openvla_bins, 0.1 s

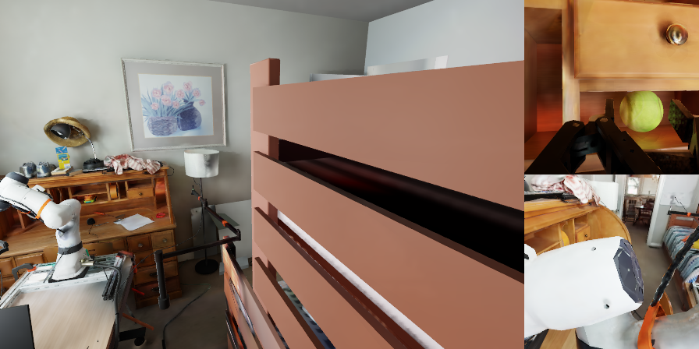R -1744 183 2069, -50 14 85, -85 11 -52, 56. Camera 1016, 0 -96 -28

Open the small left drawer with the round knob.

131 134 129 110 126 136 134
